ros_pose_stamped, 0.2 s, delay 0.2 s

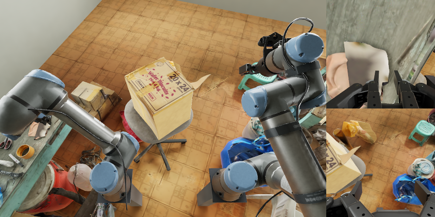R 368 -339 542, 47 1 -88, -1 -100 -1, 87. L 402 797 36, 0 1 -100, 3 -100 -1, 27. Camera -162 19 1173, 50 2 -86, 0 -100 -2
right_pose: {position: {x: 0.3681, y: -0.3388, z: 0.5419}, orientation: {x: -0.970, y: 0.006, z: -0.243, w: 0.005}}
right_gripper: {position: 0.0872}
left_pose: {position: {x: 0.4017, y: 0.7972, z: 0.0357}, orientation: {x: -1.000, y: -0.016, z: 0.000, w: 0.003}}
left_gripper: {position: 0.0272}

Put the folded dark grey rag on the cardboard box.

left_pose: {position: {x: 0.4028, y: 0.7976, z: 0.0284}, orientation: {x: -1.000, y: -0.021, z: 0.000, w: 0.003}}
left_gripper: {position: 0.0210}
